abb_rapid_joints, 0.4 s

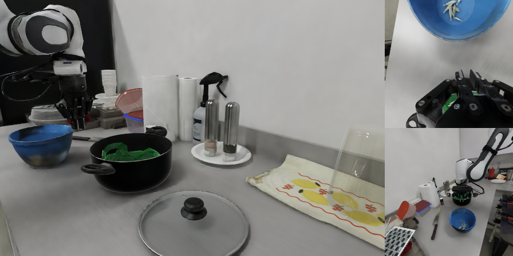R joints 18 17 1 -133 -4 151 92, 498 178 148, 1 1 -100, 93 37 1, 20. Camera 239 -596 368, 68 68 -29, 71 -70 2
MoveAbsJ [18.1,17.4,1.1,-132.8,-4.5,150.5,91.6], vmax, fine, tool0;
g_MoveTo 20.2;

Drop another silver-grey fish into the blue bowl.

MoveAbsJ [13.1,20.7,-1.1,-126.9,-2.9,147.5,86.4], vmax, fine, tool0;
g_MoveTo 20.5;
